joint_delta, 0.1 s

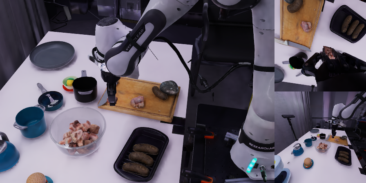R joints -17 17 4 -129 -1 147 -27, 529 -122 162, 1 0 -100, -26 97 0, 36. Camera 260 712 970, 15 -74 -66, -98 -20 0

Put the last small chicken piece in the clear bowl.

R542525503533490488586464
